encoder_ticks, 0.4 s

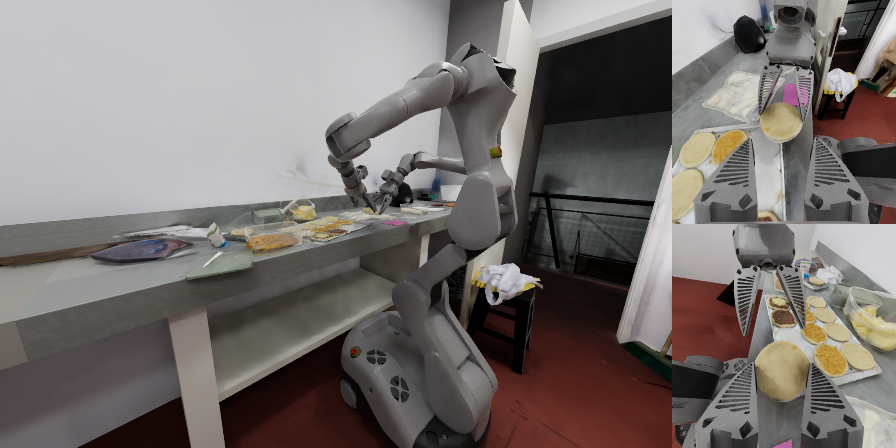R joints -58 -49 -28 -119 3 -31 62, 435 -23 96, 12 68 -73, 99 -1 16, 93. L joints 62 64 25 -129 -22 37 -46, 418 58 116, 20 -66 -72, -98 -16 -13, 104. Camera -410 910 300, 76 -61 -22, -63 -78 0
1391,1489,1732,696,2085,1696,2756,93,2751,2778,2335,575,1795,2468,1521,104

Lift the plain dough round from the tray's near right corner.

1434,1453,1703,731,2109,1784,2787,92,2685,2746,2400,577,1848,2471,1497,106
